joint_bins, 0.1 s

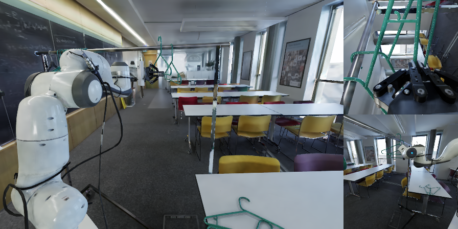R joints 14 8 19 -89 -95 120 9, 718 233 693, 90 -45 -1, 0 3 -100, 8. Camera -53 -527 734, 72 64 -28, 66 -75 -1

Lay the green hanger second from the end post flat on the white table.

126 115 126 114 131 132 130 1
